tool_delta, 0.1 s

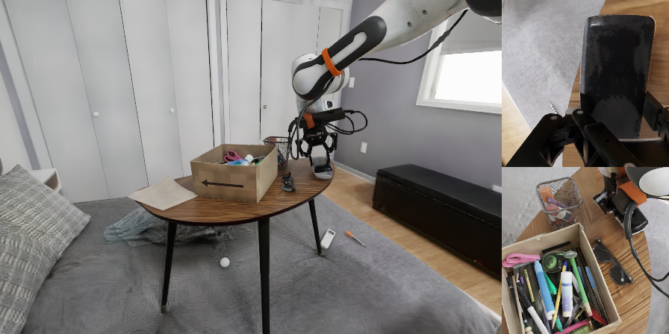R 232 257 832, 21 98 -6, -97 21 11, 55. Camera 298, -1 30 95, 100 3 0

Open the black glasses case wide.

R493489496524497502460
